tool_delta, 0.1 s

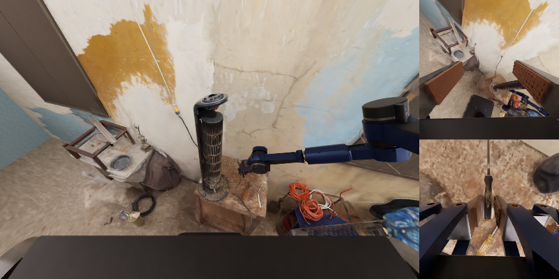R 210 794 492, -3 97 26, 99 0 11, 17. L -487 67 266, 7 67 74, 83 -45 33, 75. Base. Camera 858, 0 71 71, 100 0 0

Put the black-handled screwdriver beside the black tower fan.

R501503507502500494483 L500500500500500500500 B500500500
